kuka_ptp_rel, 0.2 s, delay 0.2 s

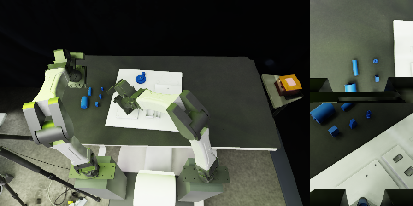R joints 51 114 79 -17 0 0, 295 123 40, 37 47 -80, 79 -62 0, 13. L joints 15 93 74 -39 8 12, 371 336 128, 55 1 -83, 1 -100 0, 28. Camera -172 -42 878, 52 3 -85, 3 -100 -1

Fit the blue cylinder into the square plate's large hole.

R: PTP_REL {A1 -0.03, A2 0.10, A3 -0.03, A4 0.16, A5 -0.16, A6 0.13}
R: GRIP(0.0)
L: GRIP(28.0)
